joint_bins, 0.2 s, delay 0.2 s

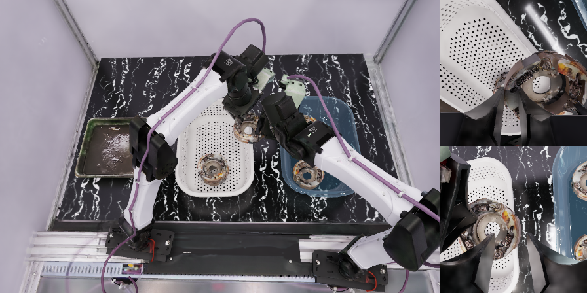R joints 46 86 74 -30 23 40, 320 -37 229, 77 22 -60, 6 -96 -28, 41. L joints -37 121 126 -77 -1 -4, 352 44 202, 27 -17 -95, -55 -84 0, 18. Camera -161 -2 973, 47 10 -88, 13 -99 -4

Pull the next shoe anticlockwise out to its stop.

127 131 126 134 127 127 122 128 127 127 128 128 128 0
